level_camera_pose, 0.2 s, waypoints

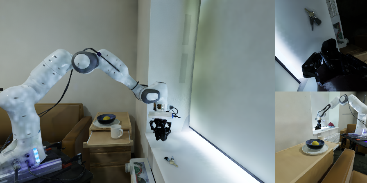R 148 401 872, 2 100 0, -96 2 29, 51. Camera 516, 0 13 99, 100 0 0
R537600468502600500404502529051

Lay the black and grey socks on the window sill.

R541611469500600500404500529014
